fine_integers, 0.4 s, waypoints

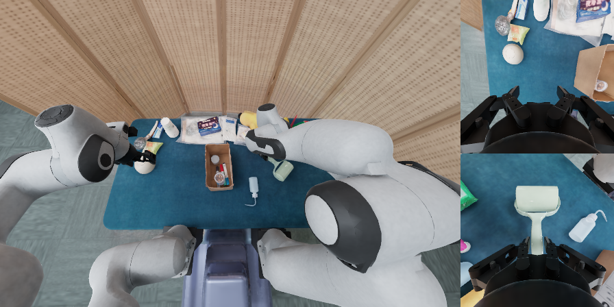R 452 -218 99, -29 -25 -92, -76 65 6, 33. L 322 367 290, 0 0 -100, 15 -99 0, 85. Camera 154 -3 865, 37 1 -93, 4 -100 1
45200,-21824,9868,11661,-25025,1461,3262,32186,36672,28994,-31287,-2384,29,8497

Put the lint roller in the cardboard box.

42962,-12926,23822,16999,-25229,-1792,0,32168,36667,29018,-31289,-2389,44,8471
